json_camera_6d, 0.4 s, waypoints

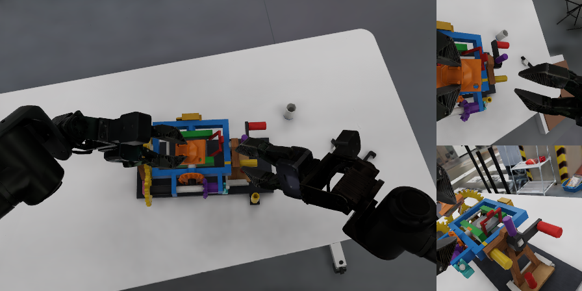R 45 29 911, -71 -15 69, 30 82 48, 44. L -75 10 914, 70 14 70, -3 99 -17, 24. Camera 1099, 0 -37 -93
{"right": {"position": [0.045, 0.029, 0.911], "rotation": [0.641, -0.551, 0.534, 0.303, 0.821, 0.484], "gripper": 0.044}, "left": {"position": [-0.075, 0.010, 0.914], "rotation": [0.716, -0.101, -0.691, -0.026, 0.985, -0.170], "gripper": 0.024}}

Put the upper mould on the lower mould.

{"right": {"position": [0.045, 0.029, 0.911], "rotation": [0.640, -0.552, 0.535, 0.303, 0.821, 0.484], "gripper": 0.043}, "left": {"position": [-0.068, -0.018, 0.937], "rotation": [0.909, -0.179, -0.377, 0.001, 0.904, -0.427], "gripper": 0.011}}
